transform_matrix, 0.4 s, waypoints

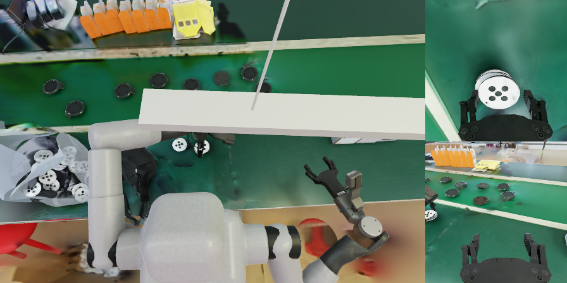R 256 -443 214, 91 34 -25, 35 -94 -1, 72. L 401 -20 31, 0 0 -100, -99 15 0, 72. Camera 25 -50 1111, 35 -2 -94, -4 -100 0
right matrix: 0.238 0.350 0.906 0.256 0.082 -0.937 0.341 -0.443 0.968 -0.007 -0.251 0.214; gripper: 0.072
left matrix: -0.154 -0.988 0.000 0.401 -0.988 0.154 -0.003 -0.020 0.003 -0.001 -1.000 0.031; gripper: 0.072

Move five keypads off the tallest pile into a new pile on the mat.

left matrix: -0.153 -0.988 0.004 0.402 -0.988 0.153 -0.004 -0.020 0.004 -0.005 -1.000 0.027
